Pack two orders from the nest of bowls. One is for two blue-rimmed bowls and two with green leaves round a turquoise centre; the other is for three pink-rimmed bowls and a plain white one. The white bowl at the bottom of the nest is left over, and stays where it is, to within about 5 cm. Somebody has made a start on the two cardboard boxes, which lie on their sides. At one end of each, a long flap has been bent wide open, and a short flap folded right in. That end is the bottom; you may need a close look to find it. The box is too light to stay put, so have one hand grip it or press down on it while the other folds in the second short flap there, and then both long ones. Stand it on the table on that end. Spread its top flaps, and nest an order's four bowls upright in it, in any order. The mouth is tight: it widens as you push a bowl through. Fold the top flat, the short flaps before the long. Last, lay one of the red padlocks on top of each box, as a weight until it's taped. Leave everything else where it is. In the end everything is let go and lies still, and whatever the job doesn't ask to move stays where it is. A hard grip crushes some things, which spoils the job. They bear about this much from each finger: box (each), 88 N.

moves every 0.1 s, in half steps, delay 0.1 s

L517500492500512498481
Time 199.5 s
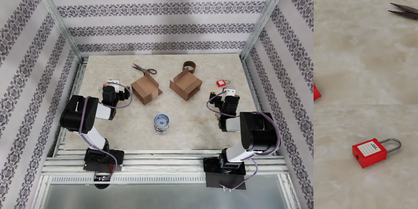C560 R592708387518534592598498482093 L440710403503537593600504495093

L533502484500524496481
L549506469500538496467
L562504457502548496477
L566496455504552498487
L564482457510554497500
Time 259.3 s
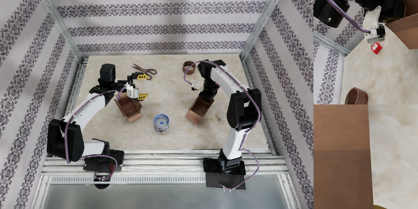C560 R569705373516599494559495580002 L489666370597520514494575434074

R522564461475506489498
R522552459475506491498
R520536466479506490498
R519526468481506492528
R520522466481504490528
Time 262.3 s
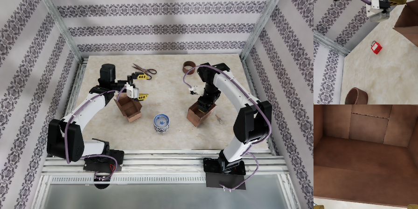C560 R562696358507599492565502576049 L489666370597520514494575434074

R475480509514498515500
R475480509514498515500
R475480509514498515500
R477482509513498513500
R481488510511498509500
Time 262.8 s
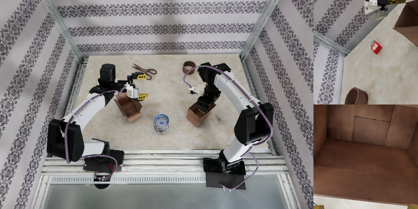C560 R561694358504600495565502576049 L489666370597520514494575434074

R489498509507500505500
R495502507
R498502504
hold
hold
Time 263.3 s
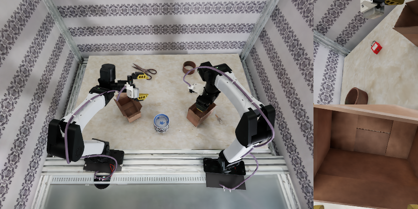C560 R559693359500600499564501577049 L489666370597520514494575434074

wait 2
R500520514502508500500
R497538526506518501500
R497556530506526501505
R497562532504532502505
R500564520498524500540
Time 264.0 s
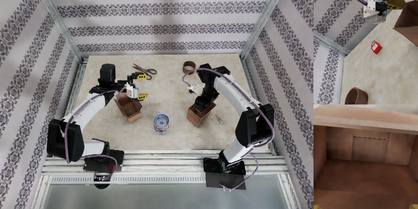C560 R558698361499600501570500572052 L489666370597520514494575434074

R503568508494516499539
R504554502494508497521
R502534504494504499500
R500536514500504500500
R498544518502502500500
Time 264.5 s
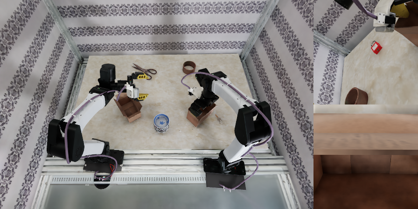C560 R558706361499600501575500566091 L489666370597520514494575434074

R498552518
R498540518
R501538512
R504534504
R506536497494502499500
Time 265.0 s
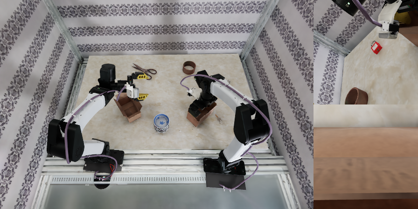C560 R558711363499600503575499566091 L489666370597520514494575434074

R506534497494502497500
R504532498494502497500
R506534495492502497500
R508534495492502497500
R508528497492500497500
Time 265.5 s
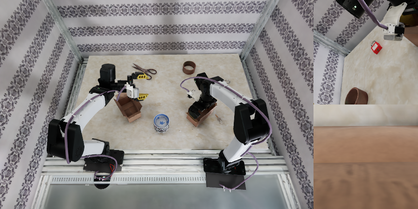C560 R558714362499600502575499566091 L489666370597520514494575434074

R506528497492500497500
R506528495492500497500
R506528495492500497500
R506526495492500497500
R506528495492500497500
R506526495492500497500
R507526493492500497500
R509502487487500495479 L498514500491490509500
R512478479483500494479 L498528500482480520500
R512452479483500494467 L499538494473470529510
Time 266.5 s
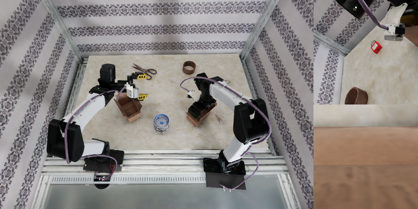C560 R558714362499600501575500566077 L489666370597521516495574433074

R510426485485500494478 L503542490468464536510
R506412497492500497460 L503536488467464534512
R504408502496500498461 L499530494469464531507
R504410504500500498475 L494524499473466529500
R506438497498454498494 L495522494473464531500
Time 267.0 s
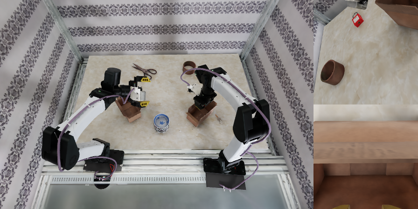C560 R557701364499600501576500566015 L491672367588540525493563423089

R509466489493410495500 L497520488471462531500
R510486483493372493500 L498520484469460533500
R511488487493352495500 L496520484469458533500
R509488493496342496500 L495520487468456536500
R507488493498336496500 L492524485468456536500
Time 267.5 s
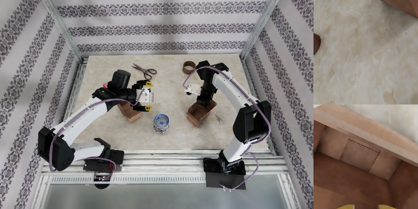C560 R557696364499600500530500595012 L493676362575559530496550413089

R508488495498334496500 L493526487468456536500
R508488495498332496500 L492536485466456538500
R504512504502376498500 L492536485464456538500
R501536512506420497500 L492532483466456538500
R504550502500458498513 L492530481468456538500
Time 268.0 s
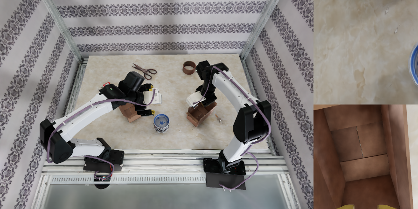C560 R557697364500600500446500584012 L496679357557577529504533406089

R507550493496476498513 L492528479468456540500
R506528497498486498540 L491528477468456540500
R504512502500490498540 L491528477468456540500
R504502504500492500540 L489530473468458540500
R504502502500494498525 L489528473468458542500
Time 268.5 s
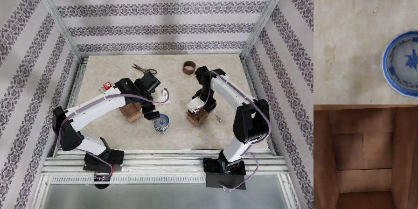C560 R558704363501600499437501577065 L499683352536591521518516403089

R504502500498494498513 L489528471470460541500
R506502497 L491526469470460543500
R509498487494496497500 L491526469470460543500
R512496477489498495500 L491524471470462543500
R510480483492500497500 L488522477480468534500
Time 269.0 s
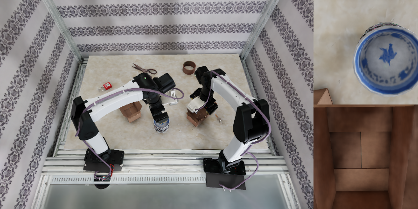C560 R558704363500600500435501576083 L502686347516598509536502407089

R508466485492500497500 L484518482485476528500
R507456491 L484512486492484521500
R506452497498500498500 L491506491494490519500
R506460495 L493508493496492517500
R507468491 L493510493496494517500
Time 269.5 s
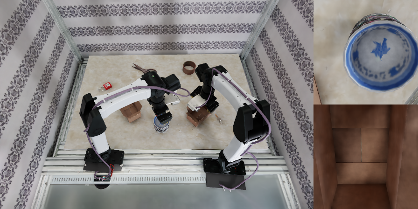C560 R558699363500600500434501575083 L503687346508600503546499411089

R507470491496500498500 L491512493496494517500
R507472493 L493510493496496515500
R506472495 L493510493496496515500
R506472495498502498500 L493510493496496515500
R505478493 L493510493496496515500
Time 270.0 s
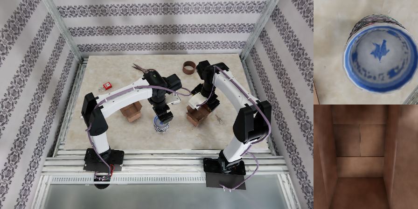C560 R557695364500600500434500575083 L503688346507600503548499412089

R507486491 L491510493496498515500
R507488493 L491510491496498515500
R505488493 L491510491498498514500
R506488495 L491510493497498512500
R506488495 L490506497499498510500
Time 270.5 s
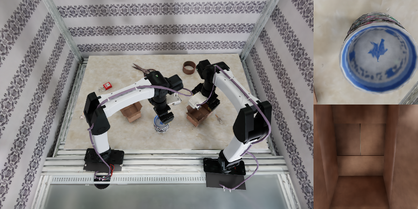C560 R558694364500600500434500575083 L504689345504600501549499413089

R506490495 L492500501
R506496495 L494498503
R504500496 L496500504
hold
hold
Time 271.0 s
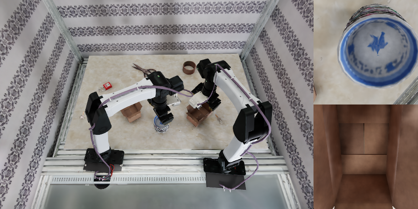C560 R558693363501600499434502575083 L503689345501600500550500413089

hold
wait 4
L515518504502502496500
L527532507505502491500
L529552507505502491500
L526562503503500492500
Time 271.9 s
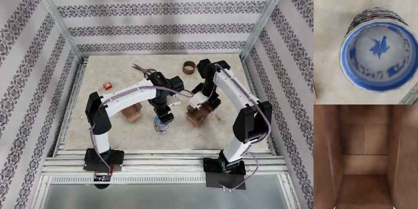C560 R558693363501600498434502575083 L503691345501600501549500413089

L525556503503500492500
L525546505503500492500
L523532504503500492500
L514528500502500496500
L508526497
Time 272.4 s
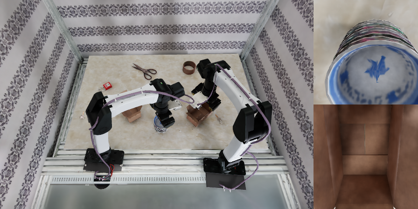C560 R558693363501600498435502576083 L505699345502600502549500413089

L502528496500498500500
L500528496498498500500
L500526496
L498526496498500500500
L500522496
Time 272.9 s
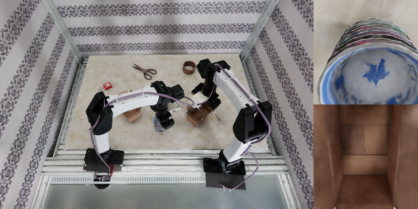C560 R558693363501600498435502576083 L504702344501600501549500413089

L502516498
L504512500
L504512500
L504512500
L504512500
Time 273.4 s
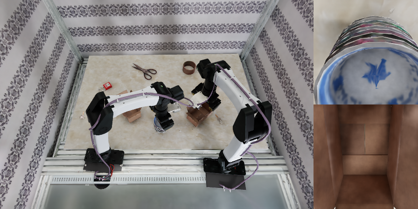C560 R558693363501600498435502576083 L504703344500600501549500413089

L504510500
L504506500
L504502500
hold
hold
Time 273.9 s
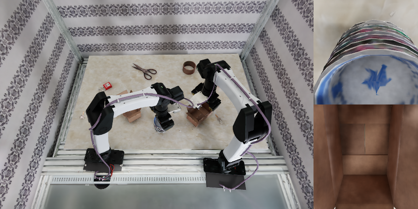C560 R558693363501600498435502576084 L504705344501600501549500413089

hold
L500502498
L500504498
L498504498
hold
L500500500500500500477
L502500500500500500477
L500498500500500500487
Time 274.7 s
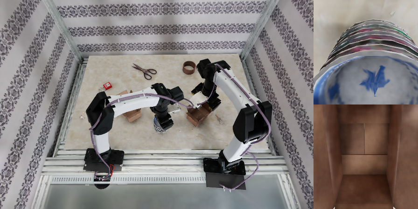C560 R558693363501600498435502576084 L504705344501600501549500413081

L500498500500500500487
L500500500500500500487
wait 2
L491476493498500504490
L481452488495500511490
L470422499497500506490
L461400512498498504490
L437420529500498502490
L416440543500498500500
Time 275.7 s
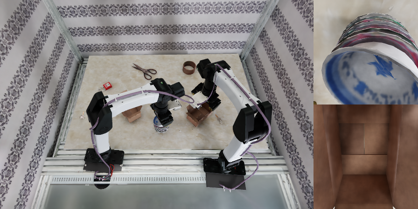C560 R558693363501600498435502576084 L503697345500600500550500413069

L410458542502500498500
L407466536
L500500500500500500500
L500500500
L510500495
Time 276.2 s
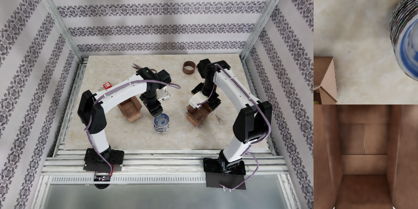C560 R558693363501600498435502576084 L493694353500600500554500416067

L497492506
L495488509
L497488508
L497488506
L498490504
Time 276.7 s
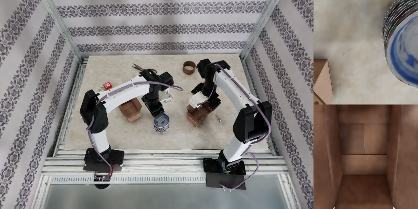C560 R558693363501600498435502576084 L493695353499600500554500416067

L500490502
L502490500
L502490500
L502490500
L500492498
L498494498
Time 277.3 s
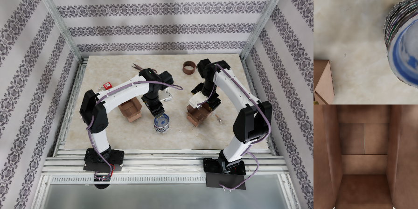C560 R558693363501600498435502576084 L494694354500600500554500416067

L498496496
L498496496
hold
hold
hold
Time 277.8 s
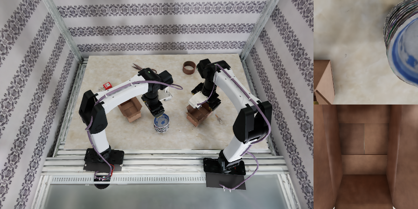C560 R558693363501600498435502576084 L494693354501600501554500416067

hold
L507498487498502502525
L514492476498504502525
L525486469498504502514
L530484465500504500500
L529486469
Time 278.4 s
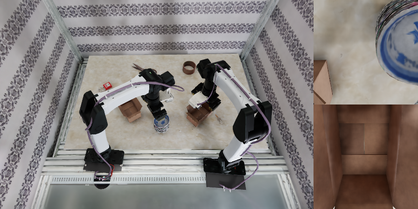C560 R558693363501600498435502576084 L496691351501600501551501414092

L521494474498498502500
L514498482
L515502486
L515504488498496504500
L519504490
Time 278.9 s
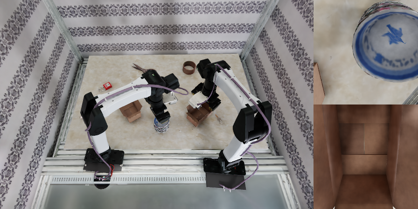C560 R558693363501600498435502576084 L500688347503600502549501413092

L519508490497498506500
L519510490497498506500
L515516492495498509500
L512522495495496509500
L508524497495496509500
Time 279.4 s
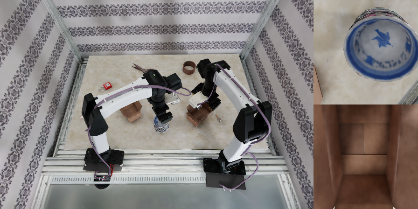C560 R558693363501600498435502576084 L502685345505600503547501412092

L508524497495496509500
L508524497495496509500
L508524497497496508500
L506522499497496506500
L502512500
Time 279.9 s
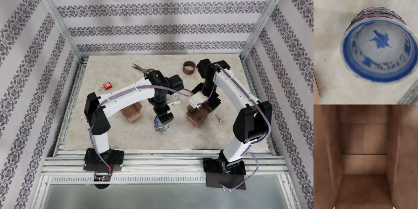C560 R558693363501600498435502576084 L503687345502600502548500412092

L500504502
hold
hold
L502506502500492500500
L504510504502482500500
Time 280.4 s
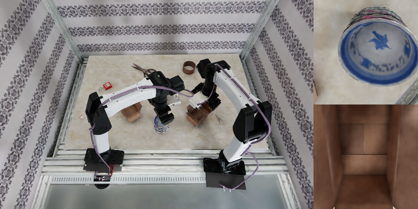C560 R558693363501600498435502576084 L503688345501600501549500413092

L506516503500468500495
L508522503500458500495
L510528501500450500493
L510532501500448498500
L510534501500446498494
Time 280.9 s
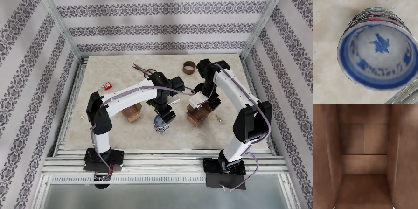C560 R558693363501600498435502576084 L503690345500600501567500425085

L510532501500444498500
L512530501500444498494
L512532501500444498500
L512532501500444498494
L512532501500444498500
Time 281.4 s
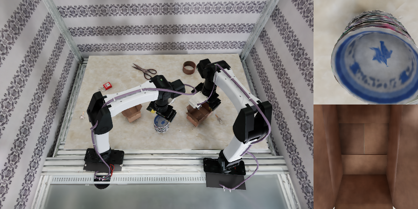C560 R558693363501600498435502576084 L504694344499600500587501451076

L512534501502456498500
L510536501502468498500
L508536501500480498500
L508534503502490498500
L506534503
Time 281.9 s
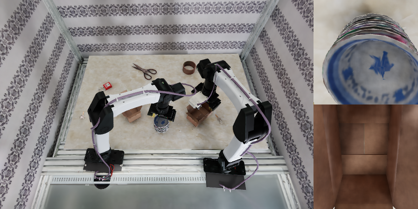C560 R558693363501600498435502576084 L504699344499600500596501473073

L506532503
L506528503
L504524502
L500526500500500500500
L498528498
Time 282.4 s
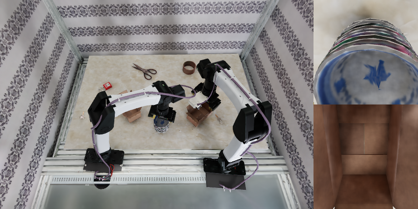C560 R558693363501600498435502576084 L505703344499600500597501474073

L498522498
L498518498
L498514498
L500512500
L500512500
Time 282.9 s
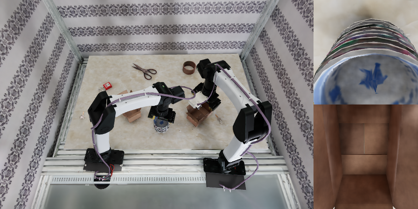C560 R558693363501600498435502576084 L504705344499600500597501474073

L500512500
L500512500
L500510500
L498500498
L496490498498500502500
L498490500500500502520
L500490502500500500520
L500490500500500500511
L500490500
L500496500
